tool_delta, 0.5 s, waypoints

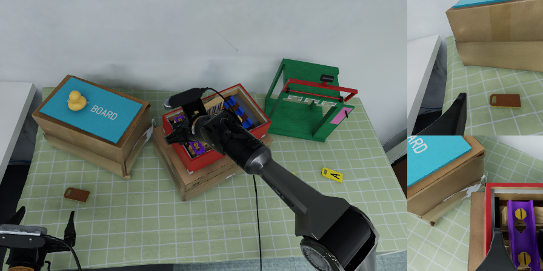R 5 612 383, -30 81 50, 87 1 50, 36. L -308 689 171, -6 37 93, 98 22 -2, 100. Camera 849, 8 86 51, 100 -9 0

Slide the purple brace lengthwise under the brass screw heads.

R501502498499502499499
